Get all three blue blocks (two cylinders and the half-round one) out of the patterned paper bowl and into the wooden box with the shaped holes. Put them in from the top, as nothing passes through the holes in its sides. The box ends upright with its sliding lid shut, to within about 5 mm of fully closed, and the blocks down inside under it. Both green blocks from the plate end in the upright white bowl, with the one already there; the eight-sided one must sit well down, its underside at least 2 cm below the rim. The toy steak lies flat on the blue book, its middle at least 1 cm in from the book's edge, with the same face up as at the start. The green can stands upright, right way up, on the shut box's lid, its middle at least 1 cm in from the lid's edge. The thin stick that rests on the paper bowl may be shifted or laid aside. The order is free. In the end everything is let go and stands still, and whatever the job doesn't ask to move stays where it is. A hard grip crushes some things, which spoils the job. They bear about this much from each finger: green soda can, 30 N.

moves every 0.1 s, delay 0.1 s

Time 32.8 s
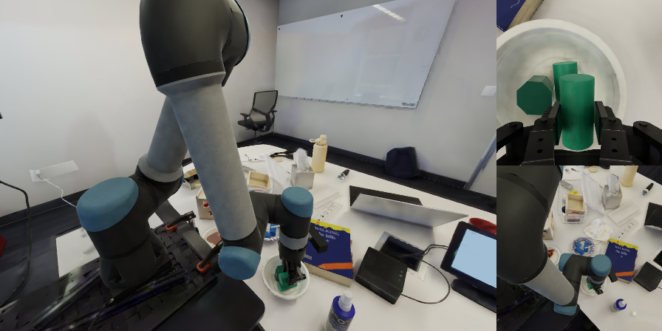C527 R526645341500600500526500404027

R502520501
R502519501
R501515501
R501513501
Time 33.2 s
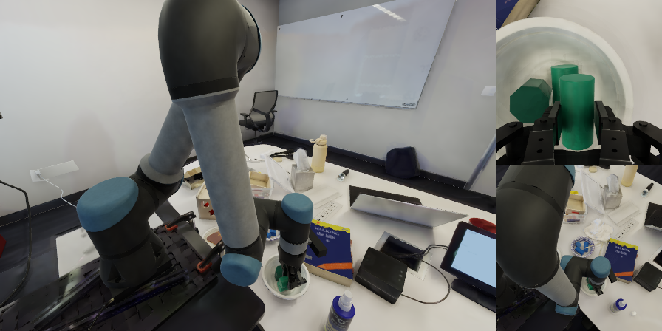C527 R526650342500600500528500404027

R501509500
R501506500
R502503500500500500514
R502501500500500500508
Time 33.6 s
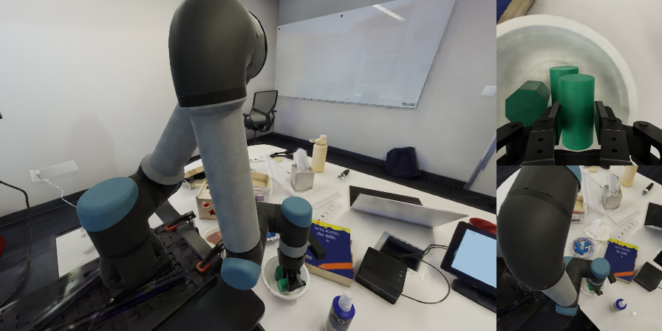C527 R526652342500600500529500404027

R502501500500500500508
R501501500500500500508
R500495501500500500508
R500488501
